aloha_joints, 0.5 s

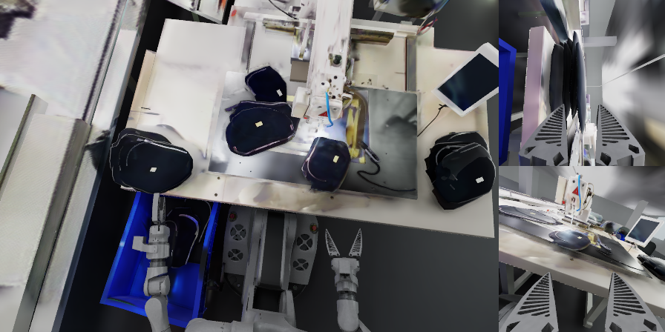R joints -167 -45 24 -166 25 -21 -34, 373 -258 502, 94 1 -34, 13 -94 33, 119. L joints 141 6 -44 -138 -128 11 6, 393 513 546, 98 21 -7, 7 1 100, 67. Camera 289 110 1719, 24 5 -97, 15 -99 -1
[2.453, 0.098, -0.769, -2.405, -2.240, 0.198, 0.098, 0.56, -2.907, -0.791, 0.426, -2.895, 0.442, -0.370, -0.596, 0.99]

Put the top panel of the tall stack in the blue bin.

[2.380, 0.151, -0.747, -2.379, -2.234, 0.156, 0.156, 0.38, -2.907, -0.791, 0.426, -2.895, 0.442, -0.370, -0.596, 0.99]
